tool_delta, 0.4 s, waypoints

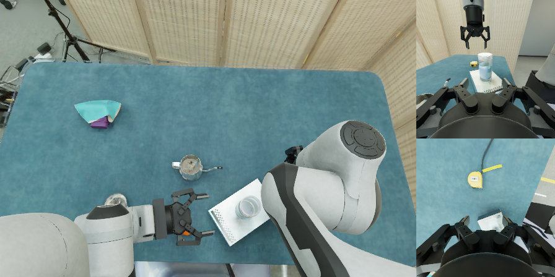R 245 693 141, 0 100 0, 17 1 -98, 85. L 22 740 57, 95 26 15, 15 0 -99, 85. Camera 856, 2 94 35, 100 -3 0

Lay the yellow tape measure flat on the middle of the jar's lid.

R550481537500500502501 L504501453500500500501
